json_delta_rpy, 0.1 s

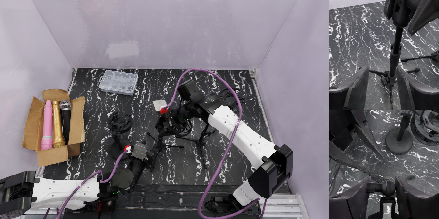R 229 24 244, -26 85 -46, 96 29 1, 37. L 197 61 182, 93 -36 -2, -36 -93 2, 42. Camera -82 4 899, 53 0 -85, 1 -100 1

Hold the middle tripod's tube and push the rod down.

{"right": {"position": {"x": -0.2, "y": -0.2, "z": 3.1}, "rotation": {"roll": 0.3, "pitch": -0.1, "yaw": 0.0}, "grip": 0.64}, "left": {"position": {"x": 5.5, "y": 7.4, "z": 8.8}, "rotation": {"roll": 0.7, "pitch": 1.1, "yaw": 1.3}}}
